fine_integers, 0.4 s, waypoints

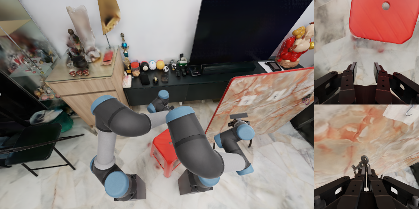R 298 -568 389, 56 -47 -68, -20 -88 43, 2. L 516 -68 225, 0 -1 -100, -64 77 -1, 32. Camera -91 23 1173, 62 -4 -79, -9 -100 -3
29807,-56828,38859,25027,-753,8580,225,51617,-6834,22539,-10722,29528,-203,3231

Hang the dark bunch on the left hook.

32681,-65751,45839,19935,-2095,11634,0,49097,-10314,20423,-8472,30250,-21,3233
